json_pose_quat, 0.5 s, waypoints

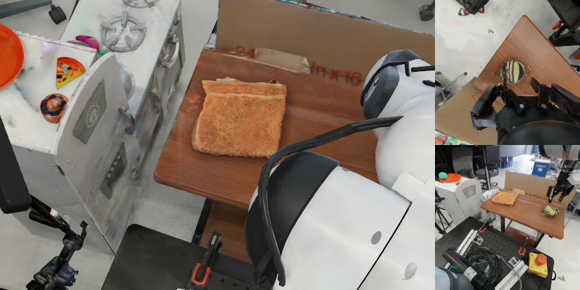R 602 -174 114, 0 -3 -100, -68 73 -2, 68. Camera 61 30 1044, 41 15 -90, 35 -94 0
{"arm": {"position": [0.602, -0.174, 0.114], "rotation": [0.003, 0.367, -0.930, 0.013], "gripper": 0.068}}

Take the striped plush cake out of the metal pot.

{"arm": {"position": [0.621, -0.176, 0.093], "rotation": [0.001, 0.402, -0.916, -0.001]}}
